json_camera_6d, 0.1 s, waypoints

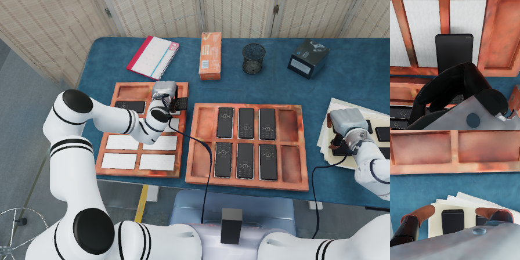R 443 20 821, -5 46 89, 13 -88 46, 65, tips -6 81 134, -13 139 147, -18 83 83, -33 84 73, -48 86 62. L -76 -99 961, 35 46 82, 7 -88 46, 54, tips 11 86 127, 27 131 147, 33 80 94, 46 78 77, 62 74 66. Camera 889, -12 -44 -89
{"right": {"position": [0.443, 0.020, 0.821], "rotation": [-0.991, -0.135, 0.020, 0.129, -0.877, 0.463], "gripper": 0.065, "thumb": [-0.006, 0.081, 0.134], "index": [-0.013, 0.139, 0.147], "middle": [-0.018, 0.083, 0.083], "ring": [-0.033, 0.084, 0.073], "little": [-0.048, 0.086, 0.062]}, "left": {"position": [-0.076, -0.099, 0.961], "rotation": [-0.936, 0.100, 0.339, 0.073, -0.883, 0.463], "gripper": 0.054, "thumb": [0.011, 0.086, 0.127], "index": [0.027, 0.131, 0.147], "middle": [0.033, 0.080, 0.094], "ring": [0.046, 0.078, 0.077], "little": [0.062, 0.074, 0.066]}}

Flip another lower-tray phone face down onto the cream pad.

{"right": {"position": [0.396, 0.009, 0.817], "rotation": [-0.957, -0.247, -0.150, 0.146, -0.860, 0.489], "gripper": 0.074, "thumb": [-0.006, 0.081, 0.134], "index": [-0.013, 0.138, 0.147], "middle": [-0.018, 0.083, 0.083], "ring": [-0.033, 0.084, 0.073], "little": [-0.048, 0.086, 0.062]}, "left": {"position": [-0.042, -0.097, 0.929], "rotation": [-0.849, 0.215, 0.482, 0.058, -0.870, 0.490], "gripper": 0.033, "thumb": [0.011, 0.086, 0.127], "index": [0.027, 0.131, 0.147], "middle": [0.033, 0.080, 0.094], "ring": [0.046, 0.078, 0.077], "little": [0.062, 0.074, 0.066]}}
